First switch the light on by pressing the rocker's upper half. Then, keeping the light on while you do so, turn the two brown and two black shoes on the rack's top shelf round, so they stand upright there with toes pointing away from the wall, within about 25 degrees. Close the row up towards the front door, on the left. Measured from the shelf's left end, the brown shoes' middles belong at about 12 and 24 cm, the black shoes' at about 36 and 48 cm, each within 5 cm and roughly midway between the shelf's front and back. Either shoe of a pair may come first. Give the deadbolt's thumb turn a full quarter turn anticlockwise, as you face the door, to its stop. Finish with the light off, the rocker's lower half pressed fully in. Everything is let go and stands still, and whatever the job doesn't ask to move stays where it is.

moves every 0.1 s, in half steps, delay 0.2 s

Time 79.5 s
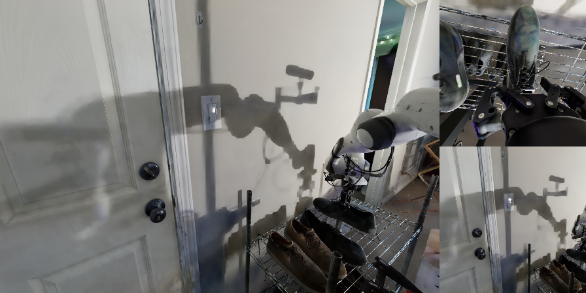C516 R678660468499600497578502562088e637526382

R502542513506500500500
R502540513507500498500
R502536513507500498500
R502532513507500498500
R501528511
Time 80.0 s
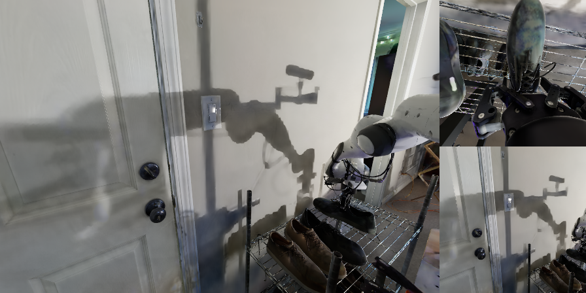C516 R678666468499600497578502562088e638531382

R502524513
R502520513
R502516513
R501514511
R501514511
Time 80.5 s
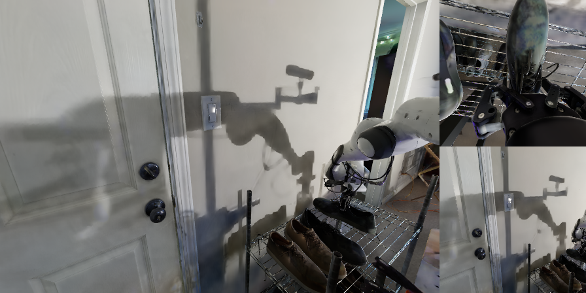C516 R678668468499600498578502563088e639533382

R500512508503500500460
R500510506501500499460
R502506504501500499460
R502502504501500499460
R502504504501500499460
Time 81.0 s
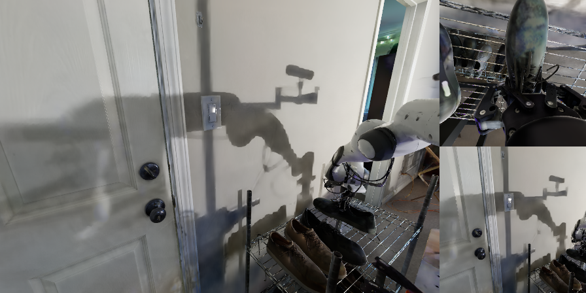C516 R678670469499600499578501562078e639535381

R502504504501500499460
R502504504
R502504504
R502504504
R502504504
R502504504
R502504504
R502484504
R502466504
R502430504
R501394501
R498354496
R498322485
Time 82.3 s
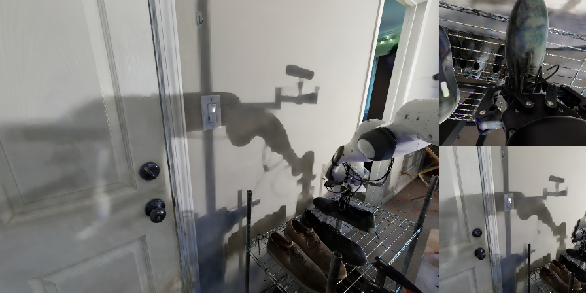C516 R679668470500600501578499562078e639533382

R493350472493498502490
R487348461490498502490
R484344458492498503490
R485378457493496502490
R485410457493496502490
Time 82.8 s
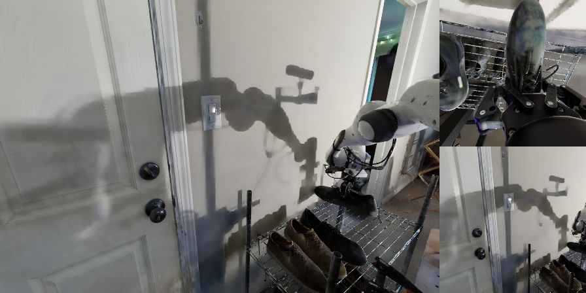C516 R680647475501600503579498561078e637518382

R485442457493496502490
R487464458493496502490
R490472461492496500490
R493472464493496502490
R494470468493496502490e495458490
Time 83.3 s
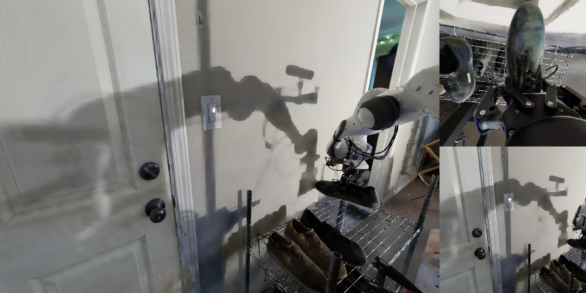C516 R679638474500600503579498561078e635509381

R496474469494498503490
R499484472
R500496476
R501508484
R500514494
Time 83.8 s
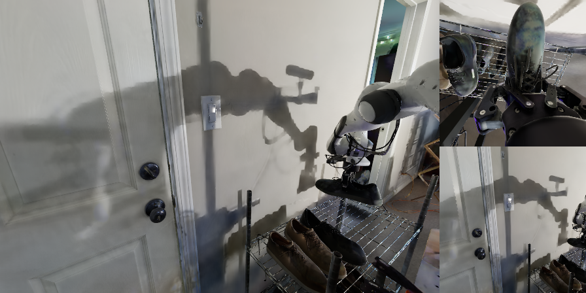C516 R678633471500600500578499563078e634505380

R497512503
R499508510
R505504513
R508504512
R508504512
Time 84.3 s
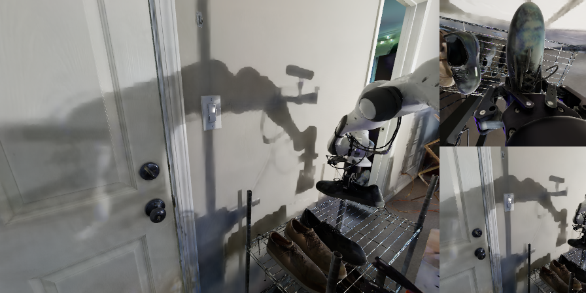C516 R677633468499600498578502563078e634503379

R506502511
R503502511
R502504510
R502506507
R502506504
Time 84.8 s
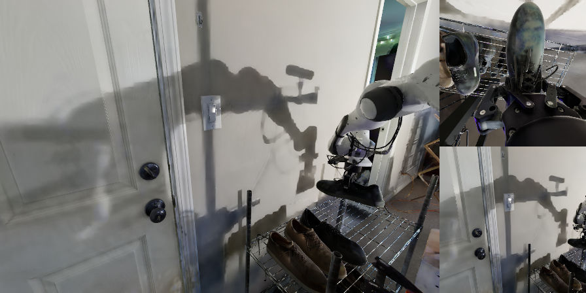C516 R678633469499600499578501562078e634503379

R501508501
R501506501
R503504500
hold
hold
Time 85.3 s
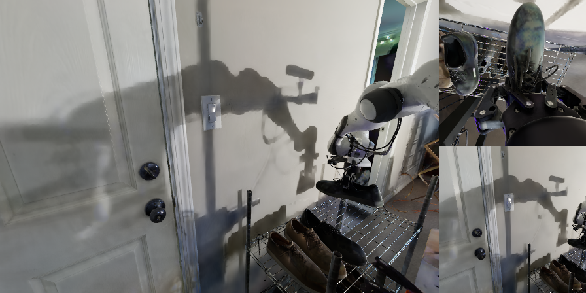C516 R678634469499600500578501563078e635504379

hold
hold
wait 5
R499498499500470500490
R499498499500442500490
R496498499500400500490
